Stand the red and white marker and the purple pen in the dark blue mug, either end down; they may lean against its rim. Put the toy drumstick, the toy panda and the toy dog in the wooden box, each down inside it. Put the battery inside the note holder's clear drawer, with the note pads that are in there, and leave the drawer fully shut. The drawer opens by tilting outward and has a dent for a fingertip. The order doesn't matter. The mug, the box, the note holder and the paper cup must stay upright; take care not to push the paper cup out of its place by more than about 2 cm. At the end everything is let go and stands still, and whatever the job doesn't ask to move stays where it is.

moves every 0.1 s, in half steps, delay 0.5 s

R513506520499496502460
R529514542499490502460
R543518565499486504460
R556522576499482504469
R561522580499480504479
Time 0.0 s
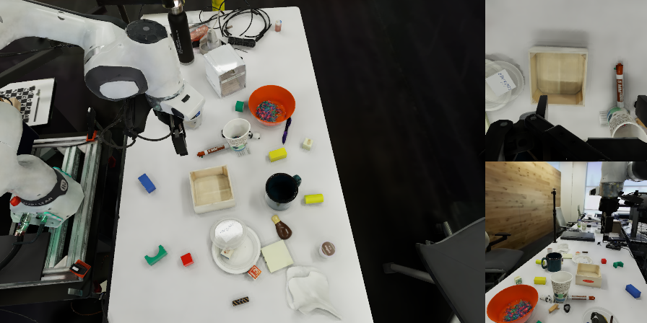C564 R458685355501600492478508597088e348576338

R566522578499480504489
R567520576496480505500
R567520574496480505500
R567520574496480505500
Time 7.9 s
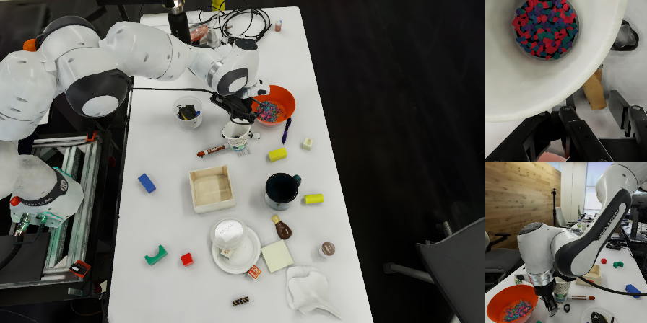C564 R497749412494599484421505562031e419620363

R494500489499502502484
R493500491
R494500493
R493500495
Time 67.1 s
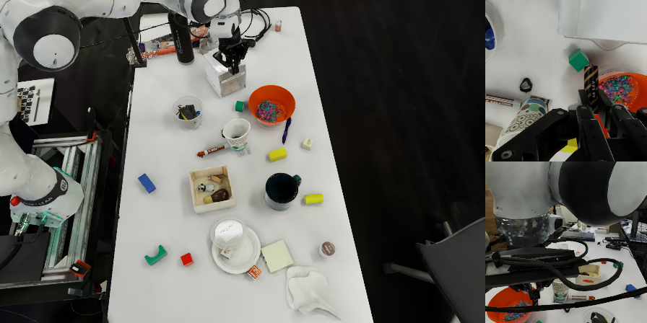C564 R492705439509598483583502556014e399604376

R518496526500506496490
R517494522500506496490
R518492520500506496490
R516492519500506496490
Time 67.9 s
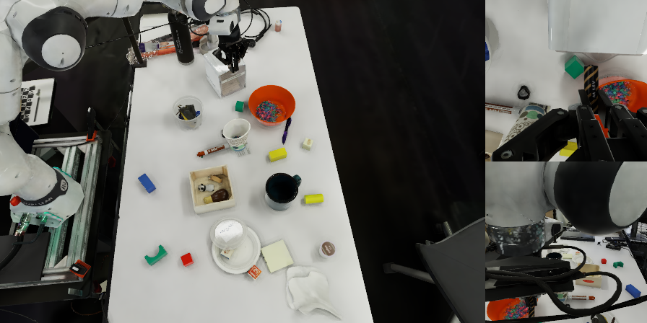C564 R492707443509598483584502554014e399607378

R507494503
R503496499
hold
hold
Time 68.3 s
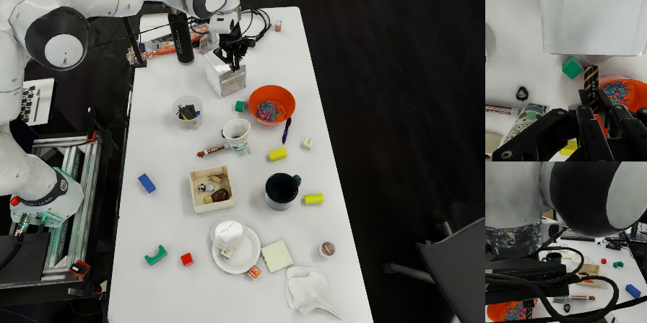C564 R493707444510598482585501552014e399608379

hold
hold
hold
hold
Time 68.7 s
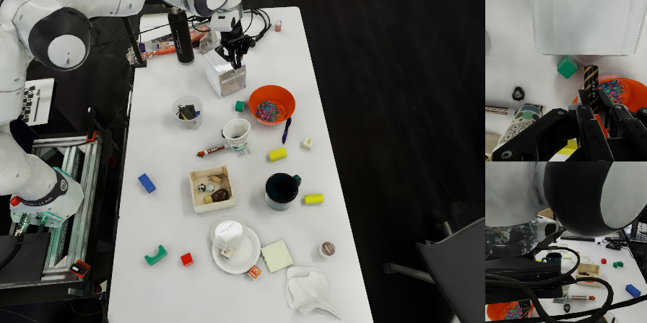C564 R495706445511598482586500551014e400609380

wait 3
R496510499
R496522500
R497528501
R500532504502502501490
R502528507
R504526510
R506522511
R506520511
R507520509
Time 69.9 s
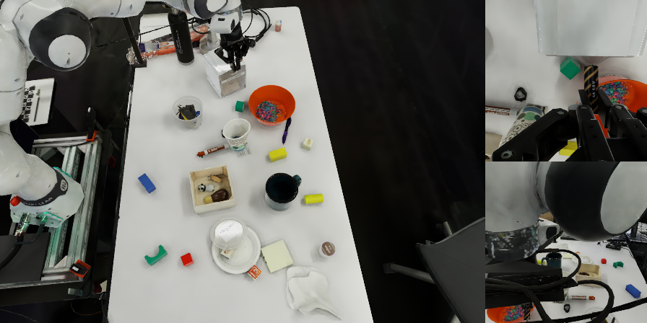C564 R494709444510598481586502551014e400610380

R509522506
R510528502
R513534499
R512540498
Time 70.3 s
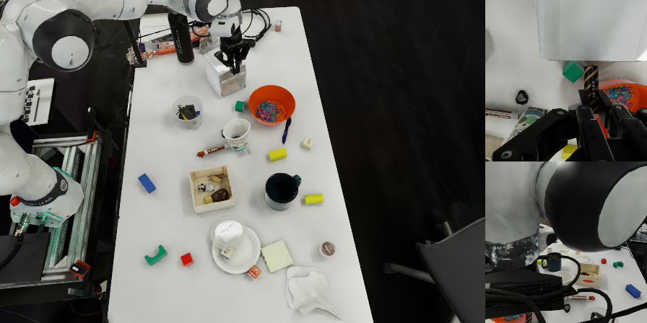C564 R493712444509598480586502551014e401611381

R512548496
R510554497507502498490
R506556500512502503490
R504556506522502509490
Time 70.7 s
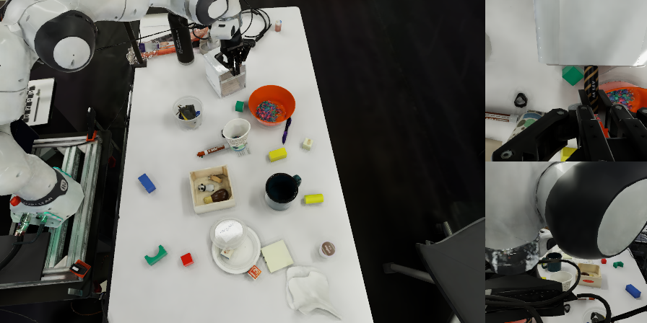C564 R493714444509598481586502551014e401612381

R498558510533502515490
R497544512529500514490
R497538512531498514490
R498532516529498514490
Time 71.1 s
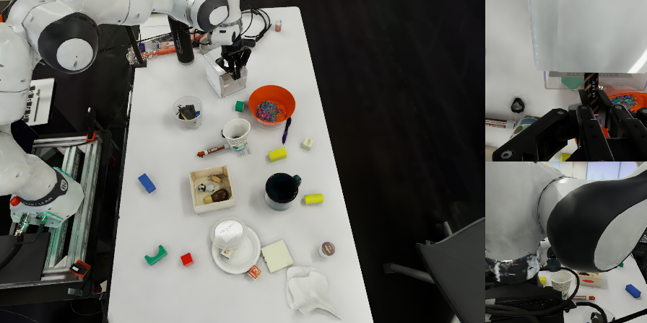C564 R494719443509598481586501551014e403613381

R497530518531498514490
R500522515524498510490
R501520513522498509490
R501520513522498509490
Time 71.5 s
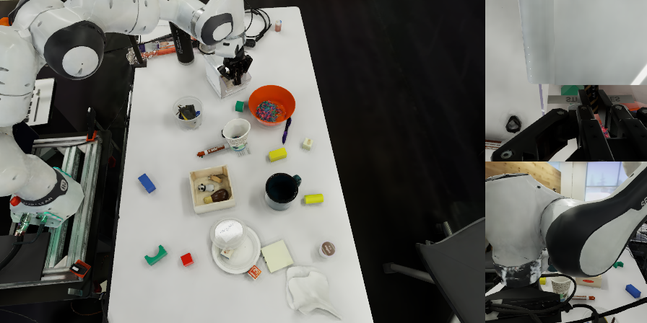C564 R494726443503600492587501550014e406614379

R500522515524500510490
R503524514524500510490
R504520510522500509490
R505514509517500505490
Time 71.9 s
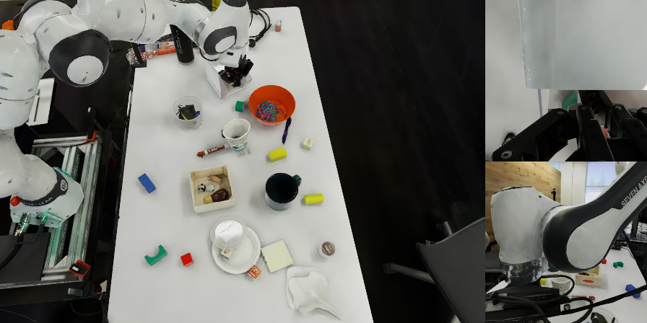C564 R493730444497600501586502550014e408615376

R507508509514500501490
R507504509511500500490
R505504509509500499490
R505504509509500499490
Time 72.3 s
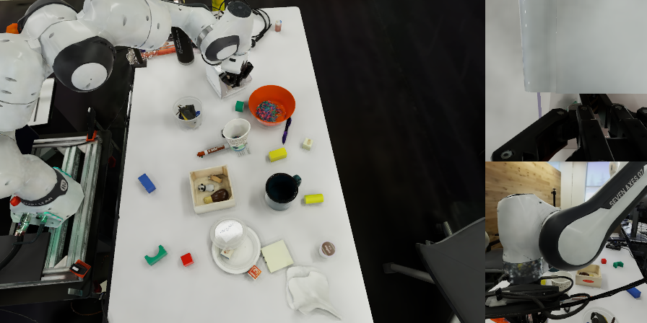C564 R492732445492599509586502550014e410616374

R504504506506500500490
R504502501
hold
hold
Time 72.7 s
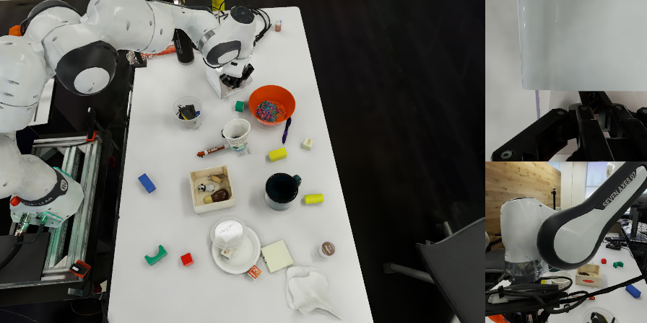C564 R492733446491599512586502551014e412616373

hold
hold
hold
R502500501500500500514
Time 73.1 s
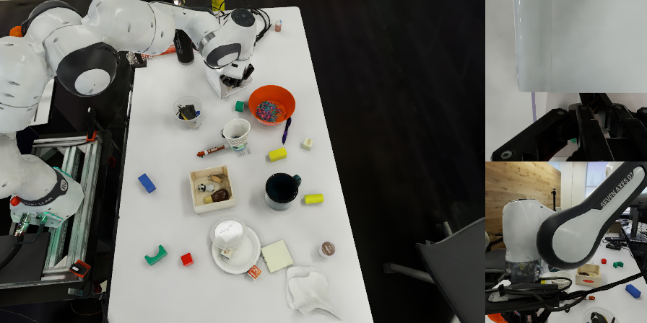C564 R493733446491598515586501551014e412617372

R502500501500500500510
R502500501500500500510
hold
hold
hold
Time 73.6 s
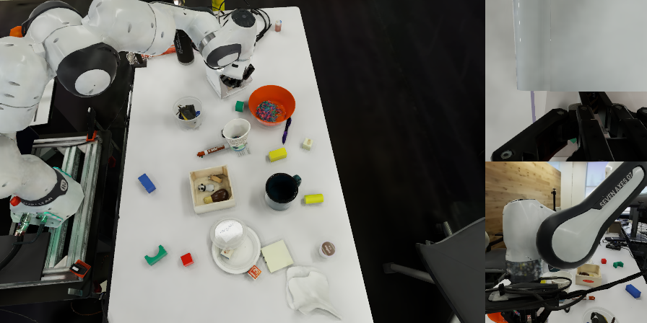C564 R493733446491598515586500551014e412617372

hold
hold
hold
hold
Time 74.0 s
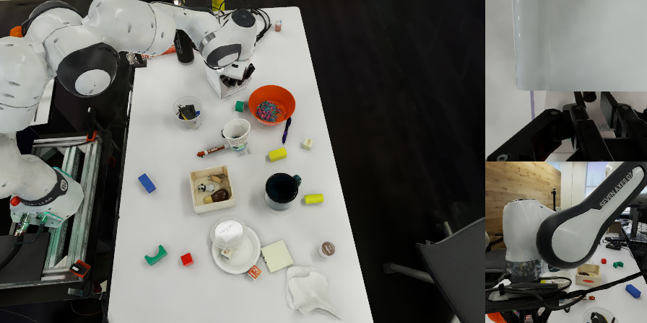C564 R493733446491598515586500551024e412617372

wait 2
R499478504507500503500
R497454507514500508500
R498438506516500509500
R496428500513500510500
R491430496511498511500
R484436498511498511500
R481446499509498510500
R481452499509500510500
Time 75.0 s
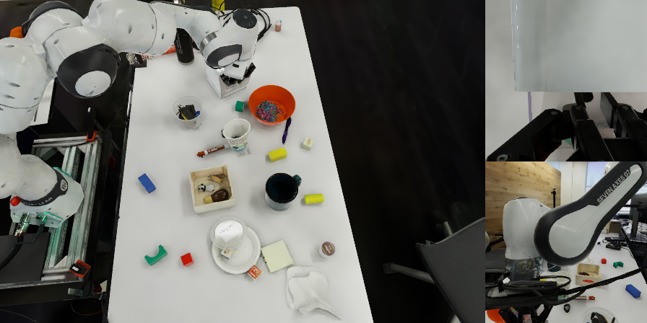C564 R494731448489597520586499550024e413616371

R483448493503500508500
R485442488
R488428471494490500518
R487416458491482494518
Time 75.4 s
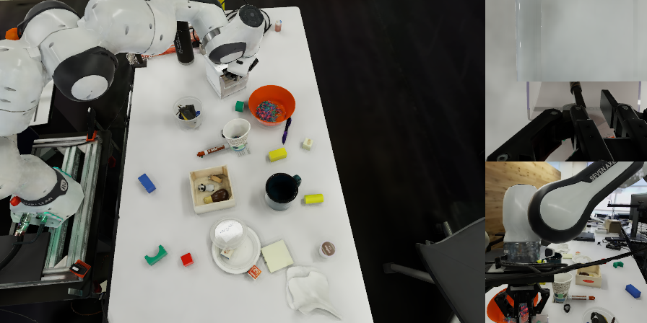C564 R495723449487596526586498550024e413614368

R477428433489470489515
R468448408486462486506
R453476391485458483500
R441494382485454483500
